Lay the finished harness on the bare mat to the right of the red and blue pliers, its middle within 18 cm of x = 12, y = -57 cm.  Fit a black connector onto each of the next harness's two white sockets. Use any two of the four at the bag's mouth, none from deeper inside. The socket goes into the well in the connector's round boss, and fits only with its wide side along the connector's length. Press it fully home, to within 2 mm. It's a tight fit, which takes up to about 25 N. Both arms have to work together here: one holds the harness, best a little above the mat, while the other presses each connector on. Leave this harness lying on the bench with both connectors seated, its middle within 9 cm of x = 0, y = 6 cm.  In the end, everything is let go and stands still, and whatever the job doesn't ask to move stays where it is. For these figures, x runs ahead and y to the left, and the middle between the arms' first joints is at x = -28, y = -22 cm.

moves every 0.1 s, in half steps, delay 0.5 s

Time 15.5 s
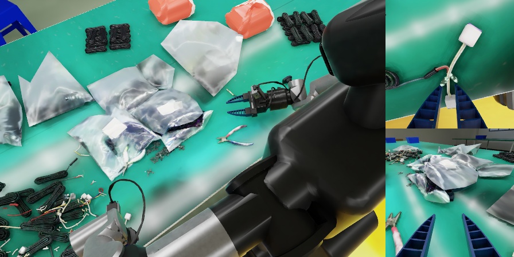C560 R538726407403522498498500600046e637651390 L444737272499600500595500531021e473615245

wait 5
R488500498500508497491 L500500500500500500479
R475502496499516494491 L500500500500500500479
R454500487495530491494 L499500502500500500492
R440502485494540488500
R422496476492544488500 L500486500
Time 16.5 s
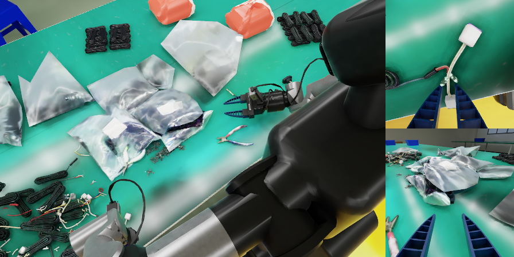C560 R537726407402521498498500600046e635653387 L444737272500600500595500531021e473615245

R415500481490550487500 L500470500
R419512505491540493500 L500444500
R431532529490532497500e387536407 L500428500
R452532528493516499500 L497420500
R465520518 L498420499
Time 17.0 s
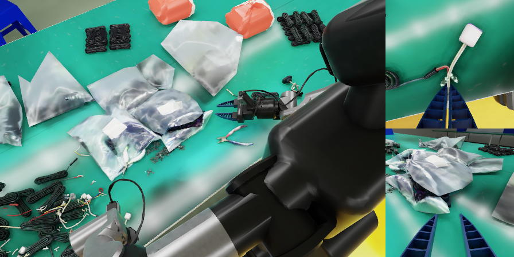C560 R524729404408533523523497597038e636659376 L444736272500600500595500531003e473612244

R487514507 L498438499
R497508498 L498456499
R499504494 L502480501
R499504494 L499494502
R501504496
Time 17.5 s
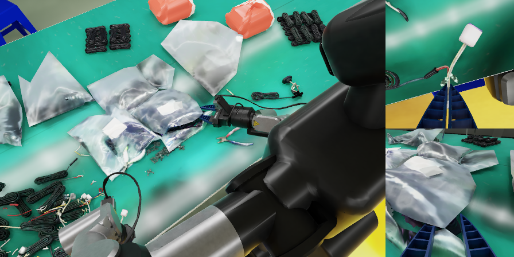C560 R508733408416537539542500591038e621671353 L444719272500600500595500531003e473600244

R501504496
R501504496
R500504497
R500504497
R501504496
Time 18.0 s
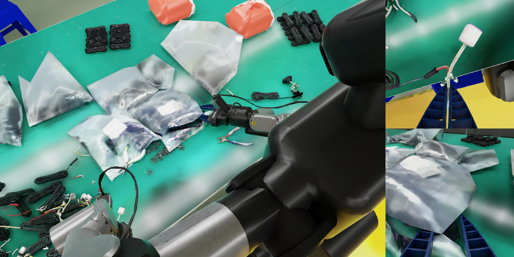C560 R508733408416537539542500591038e619671355 L444714272500600500595500531003e474593244

R501504496
R501504496
R500504497
R500504497
R500502497
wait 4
R504502495500500500463 L512488514501498496498
R507504495500500500463 L522476530501496493498
R505502497498500499477 L535456559503494490498
R506504499500500497477 L548442577504492485498
R507488503508498496477 L556432591504492483498
R508470509515494497490 L559428596504492483498
